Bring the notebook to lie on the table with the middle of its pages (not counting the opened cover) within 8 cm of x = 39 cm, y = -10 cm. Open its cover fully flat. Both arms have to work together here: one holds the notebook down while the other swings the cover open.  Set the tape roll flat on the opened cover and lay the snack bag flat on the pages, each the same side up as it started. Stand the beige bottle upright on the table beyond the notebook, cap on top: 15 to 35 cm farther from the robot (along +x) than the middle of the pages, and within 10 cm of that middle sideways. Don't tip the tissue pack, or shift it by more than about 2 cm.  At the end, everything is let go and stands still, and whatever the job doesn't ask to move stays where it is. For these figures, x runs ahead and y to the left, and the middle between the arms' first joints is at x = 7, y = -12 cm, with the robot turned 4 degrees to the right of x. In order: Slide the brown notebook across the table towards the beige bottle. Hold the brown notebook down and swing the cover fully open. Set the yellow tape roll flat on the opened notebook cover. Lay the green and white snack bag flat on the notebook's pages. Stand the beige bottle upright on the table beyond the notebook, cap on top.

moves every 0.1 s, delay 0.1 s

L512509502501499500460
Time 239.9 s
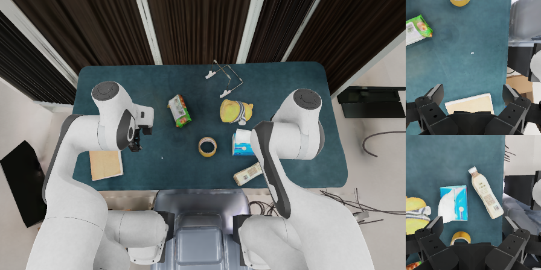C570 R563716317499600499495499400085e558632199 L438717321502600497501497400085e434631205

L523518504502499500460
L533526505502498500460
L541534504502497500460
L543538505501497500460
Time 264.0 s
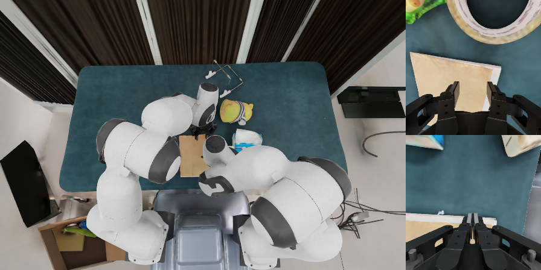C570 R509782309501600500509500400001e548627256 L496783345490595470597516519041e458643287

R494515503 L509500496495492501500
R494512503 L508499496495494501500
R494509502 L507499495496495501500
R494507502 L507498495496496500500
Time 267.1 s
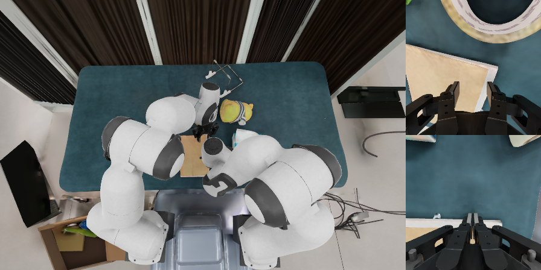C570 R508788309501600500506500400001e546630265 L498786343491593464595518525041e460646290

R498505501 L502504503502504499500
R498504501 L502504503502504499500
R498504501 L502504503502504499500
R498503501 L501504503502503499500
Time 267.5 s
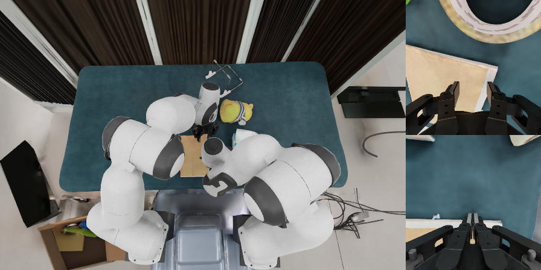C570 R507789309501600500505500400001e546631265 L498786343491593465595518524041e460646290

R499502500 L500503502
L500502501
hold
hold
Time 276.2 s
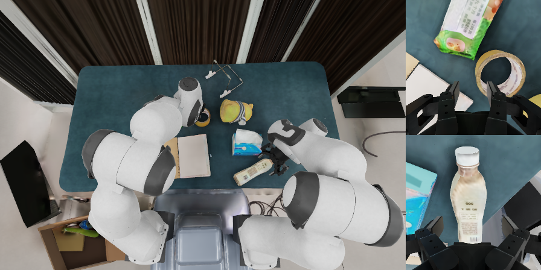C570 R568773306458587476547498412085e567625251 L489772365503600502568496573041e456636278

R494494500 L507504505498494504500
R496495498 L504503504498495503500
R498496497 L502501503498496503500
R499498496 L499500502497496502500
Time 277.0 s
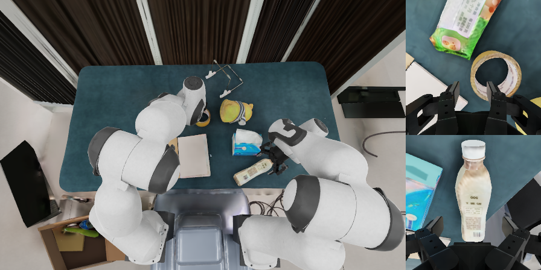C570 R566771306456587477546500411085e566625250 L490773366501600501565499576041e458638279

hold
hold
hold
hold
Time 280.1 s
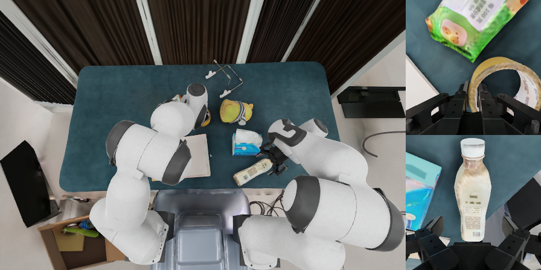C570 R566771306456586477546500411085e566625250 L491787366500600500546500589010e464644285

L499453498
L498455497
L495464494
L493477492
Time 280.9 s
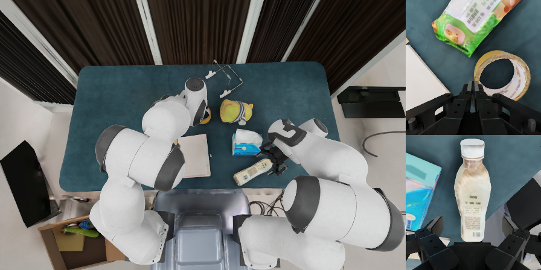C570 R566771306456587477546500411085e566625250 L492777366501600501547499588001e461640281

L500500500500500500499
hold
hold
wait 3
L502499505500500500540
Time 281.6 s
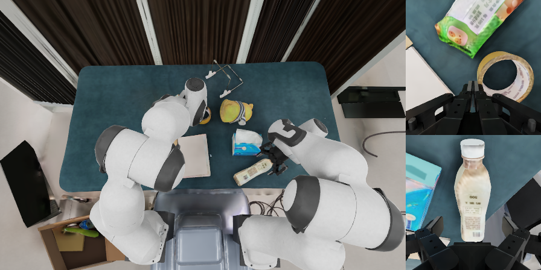C570 R566771306456587477546500411085e566625250 L491777366501600501547499588001e460639281

L502498508500500500540
L502496511500500501536
L503495514499500501527
L502496512499500501518
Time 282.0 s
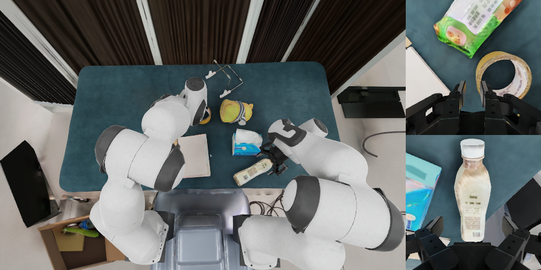C570 R566771306456587477546500411085e566625250 L492776367501600501547499588032e460640281

L501499510499500501509
L500512508
L500525506
L500535506
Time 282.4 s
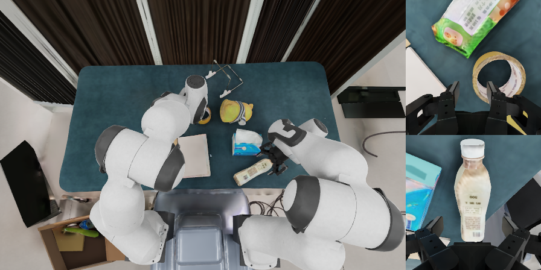C570 R566771306456587477546500411085e566625250 L492776368501600500547499588041e461640282

L501540508
L503535510
L505528511
L506522512
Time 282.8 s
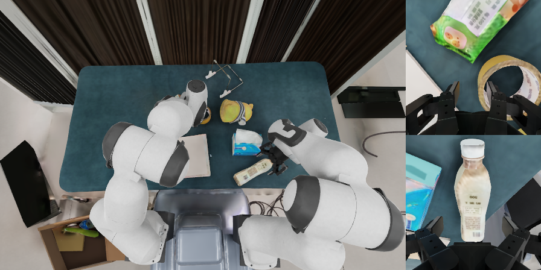C570 R566771306456587477546500411085e566625250 L490784366498600499547502588041e463643285

L507514512
L507508512502500497500
L507506511502500497460
L507505510502500497460
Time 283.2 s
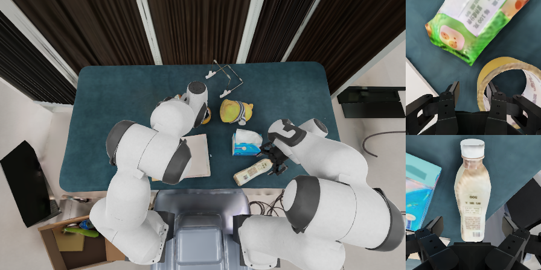C570 R566771306456587477546500411085e566625250 L490786367498600499547502588037e464645286

L506505509501500498463
L506506509501500498473
L506506508501500498482
L505506508501500498490
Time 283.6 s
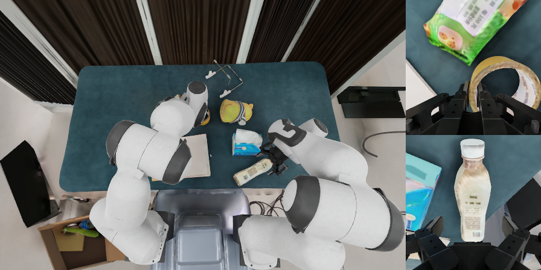C570 R566771306456587477546500411085e566625250 L491786368499600499547501588010e464645287

L505506507501500498490
L504506506501500498490
L503506505
L502506504
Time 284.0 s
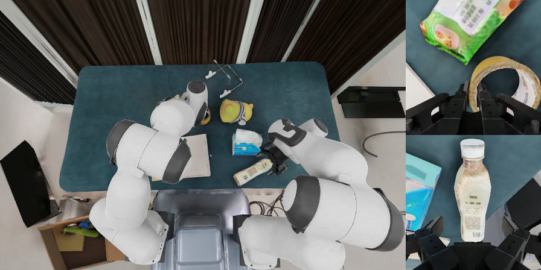C570 R566771306456587477546500411085e566625250 L492786369500600500546500589010e464645287

L501506503
L501506502
L500506501
L500506501
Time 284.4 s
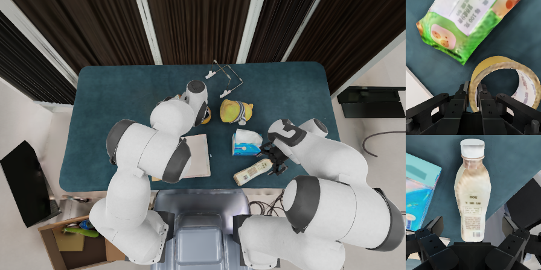C570 R566771306456587477546500411085e566625250 L492786369501600500546499589010e464646287

L500502501
L500497500
L500490500
L500482500
L500482500
L499483499
L498485496
L497486495
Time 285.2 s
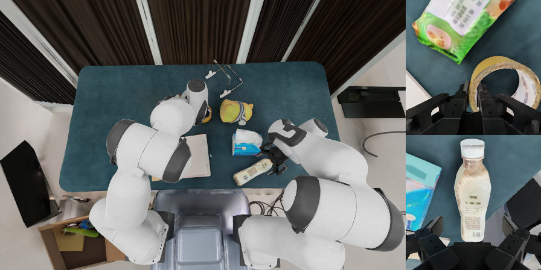C570 R566771306456587477546500411085e566625250 L493785371501600501547498588010e464645287

L497486494
L497486494
L496488494
L496491494
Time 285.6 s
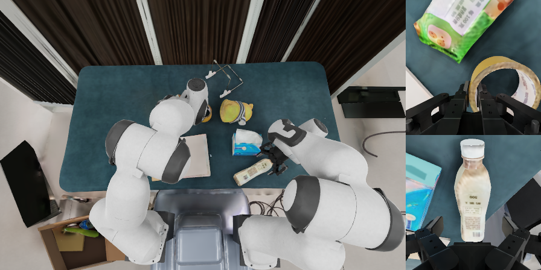C570 R566771306456587477546500411085e566625250 L493783371502600501546498589010e463645286

L496496495
L497500495
L498503497
L499503499
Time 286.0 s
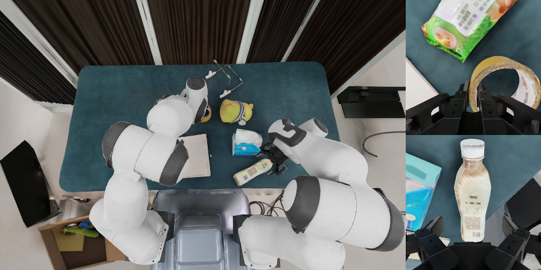C570 R566771306456587477546500411085e566625250 L492781369501600500547499588010e463643285

L500502501
L501501502
L501501503
L501501503
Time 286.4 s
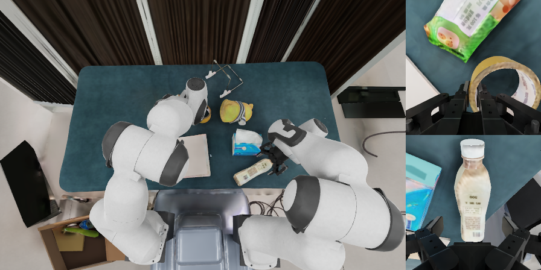C570 R566771306456587477546500411085e566625250 L492781369501600500547500588010e463643285

L501501503
L501501503
L501501503
L501501503
L501501503
L501494502
L500487501
L498472500500501500490
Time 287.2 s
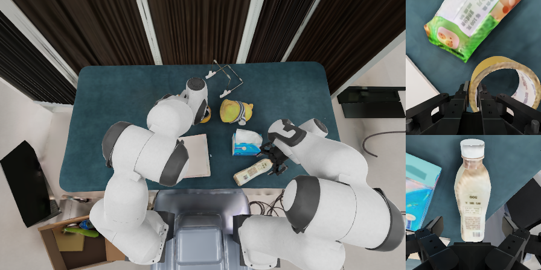C570 R566771306456587477546500411085e566625250 L492781369500600500547500588010e462643285

L497459497
L485461485499505500490
L474467473498509500490
L465478462498512500490
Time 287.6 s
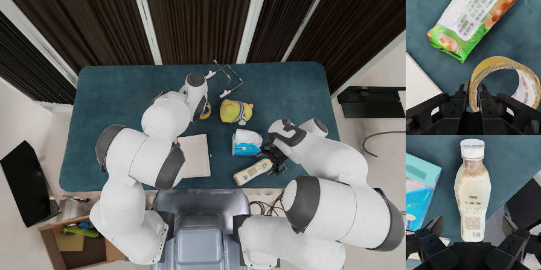C570 R566771306456587477546500411085e566625250 L491773371500600503548498587010e460639281

L459488455497515500490
L457493454497516500490
L456495455498517499490
L469495467499513498490
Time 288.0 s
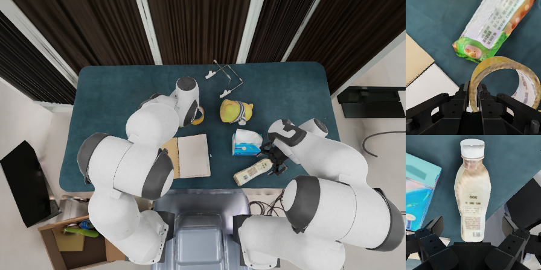C570 R566771306456587477546500411085e566625250 L480770361499600500558501581010e454634274

L469495468500513498490
L468495468501515498490
L464496464501517498490
L460496461501517498490
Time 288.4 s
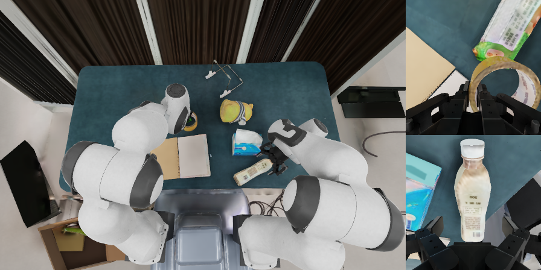C570 R566771306456587477546500411085e566625250 L470770352499600500568501573010e447630268

L458496459501517498490
L458495459501517498490
L471495469501513498490
L472495469501513498490
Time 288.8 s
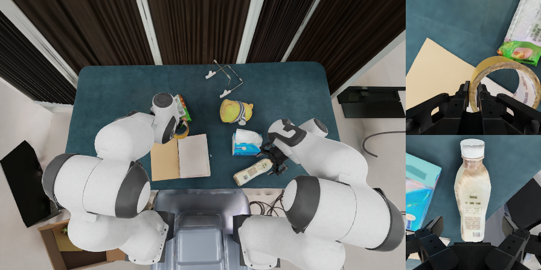C570 R566771306456587477546500411085e566625250 L459770343498600499577502563010e441627262

L471495468501515498490
L465496465501516498490
L473497471501513498490
L472500470501513498490
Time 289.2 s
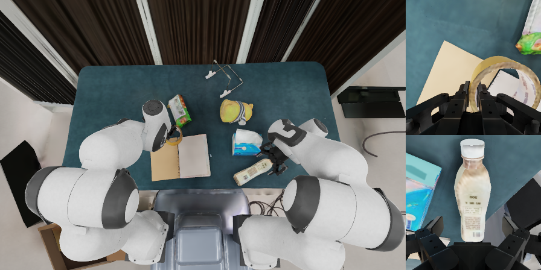C570 R566771306456587477546500411085e566625250 L450769335498600499584502554010e436625256

L471504469501514498490
L468508467501515498490
L472521471501513498490
L479532476501510498490
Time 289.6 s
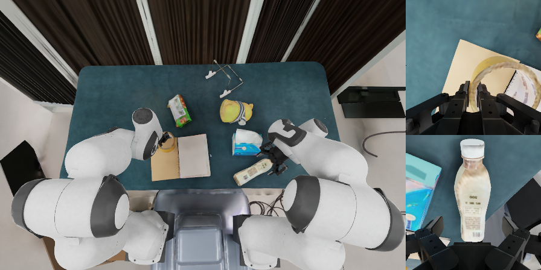C570 R566771306456587477546500411085e566625250 L442772328498600500590502545010e433625253

L485540481501509498490
L490538487500506499490
L493533492499504500490
L495525497499503501490
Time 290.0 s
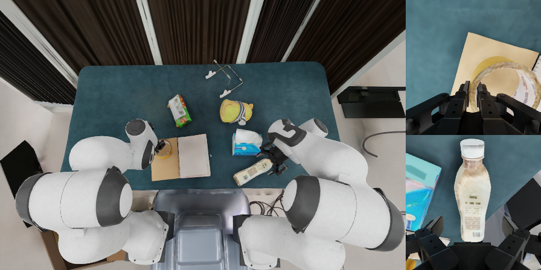C570 R566771306456587477546500411085e566625250 L439780323501600501592499540010e435626257

L497518499499503501490
L499512501500503501490
L499508502
L500505501500502500531
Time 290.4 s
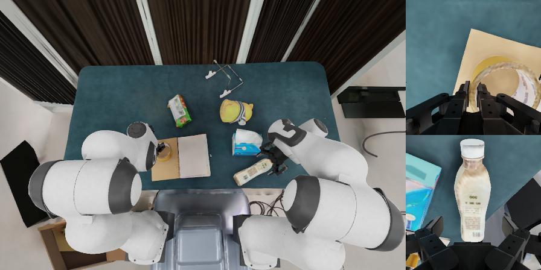C570 R566771306456587477546500411085e566625250 L438784323500600501592500540010e437627262

L500505501500502500531
L500504500500502500530
L499505500499502500520
L499505499499502500511
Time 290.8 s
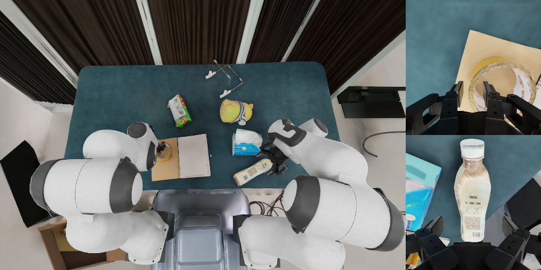C570 R566771306456587477546500411085e566625250 L439784323500600501592499539039e438627263

L499504499
L498503500
L498501501
hold
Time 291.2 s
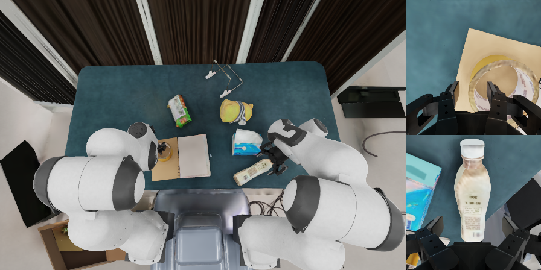C570 R566771306456587477546500411085e566625250 L439785323500600500593500538041e439627264

hold
hold
hold
hold
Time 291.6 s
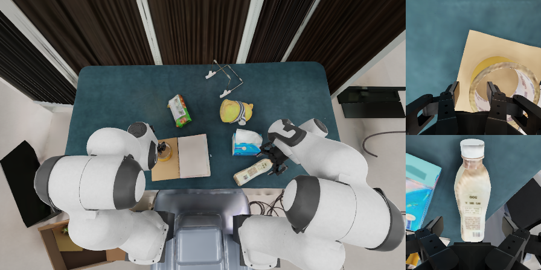C570 R566771306456587477546500411085e566625250 L438785323500600500593500538041e439628265

L501488499
L501477499
L505458507500500500540
L509442513500498499540
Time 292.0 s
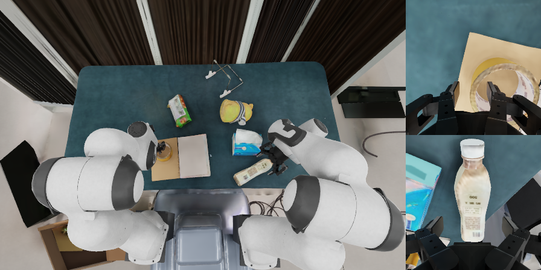C570 R566771306456587477546500411085e566625250 L438783324499600500593501536042e438627263

L514450525500498499540
L516465532500497499532
L517484535499498500522
L515497525497498501513
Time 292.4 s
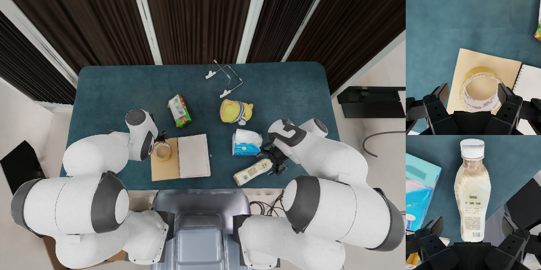C570 R566771306456587477546500411085e566625250 L441770335501600504593498536081e433625254

L517505528496499501500
L516509533496499502500
L517509540496500502500
L513508533496500502500
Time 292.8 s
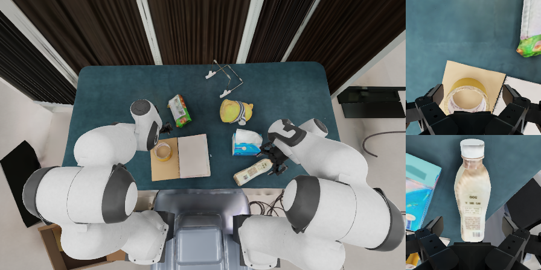C570 R566771306456587477546500411085e566625250 L446770344501600503593498538084e437626261

L514508535496500502500
L515508537497500501500
L517507542497500501500
L514506534497500501500
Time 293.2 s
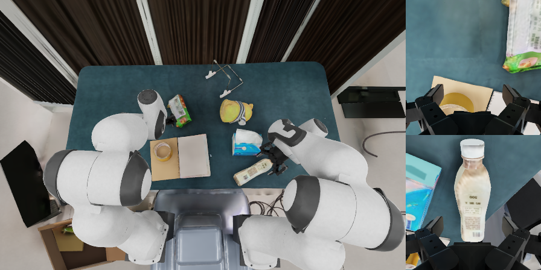C570 R566771306456587477546500411085e566625250 L450772354501600503593498537084e443629268

L514506535497500501500
L514506538497500501500
L516505543497500501500
L512504535497500501500
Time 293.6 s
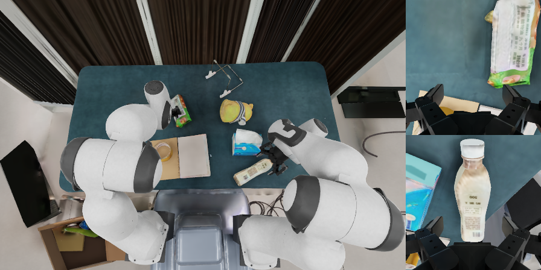C570 R566771306456587477546500411085e566625250 L454773364500600503593499537084e447633276

L513504537497500501500
L513505539497500500500
L513504542
L511503537
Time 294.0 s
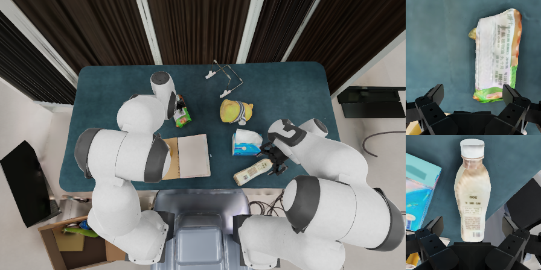C570 R566771306456587477546500411085e566625250 L458774375500600503593499537084e451638283

L509505533
L508506527
L507506523
L506505520
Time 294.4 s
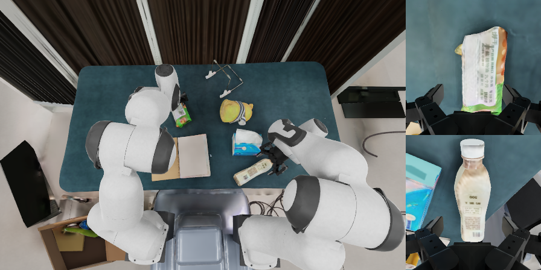C570 R566771306456587477546500411085e566625250 L462777384500600502593499537084e454643289

L504503517
L503501515
L502499513
L502498512
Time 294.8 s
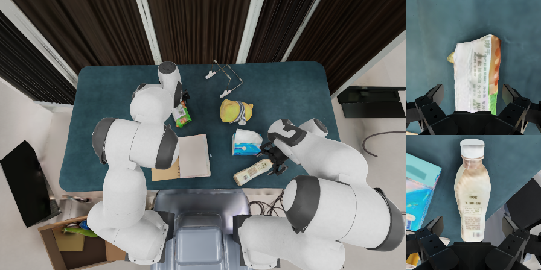C570 R566771306456587477546500411085e566625250 L463779388500600502593499536084e455647293

L503498512
L502498511
L501497508
L500496505
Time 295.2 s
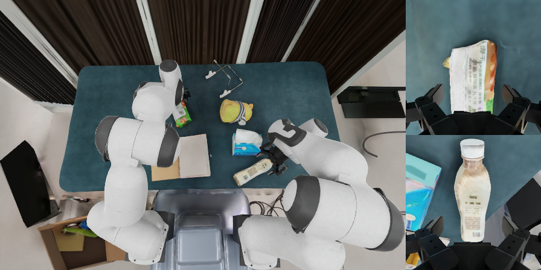C570 R566771306456587477546500411085e566625250 L464780391500600502593499536084e456648295

L499495503
L499495502
L499494502
L499495502
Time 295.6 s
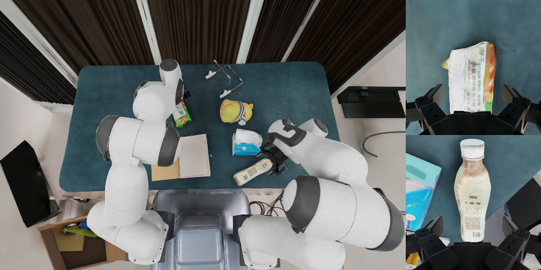C570 R566771306456587477546500411085e566625250 L464780391500600501593499536084e456649295

L499496502
L499498501
hold
hold
